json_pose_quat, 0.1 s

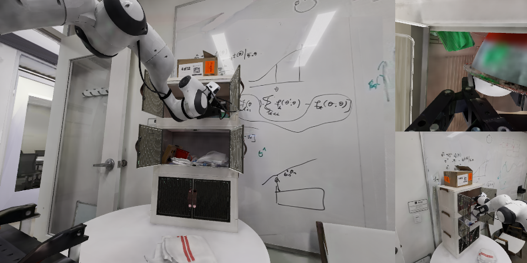R 913 -176 637, 95 -24 -19, 23 97 -7, 45. Camera 4 -448 415, 90 43 10, 43 -90 3
{"arm": {"position": [0.913, -0.176, 0.637], "rotation": [0.629, 0.068, 0.768, -0.101], "gripper": 0.045}}

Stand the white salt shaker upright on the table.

{"arm": {"position": [0.888, -0.170, 0.683], "rotation": [0.608, 0.074, 0.785, -0.099], "gripper": 0.005}}
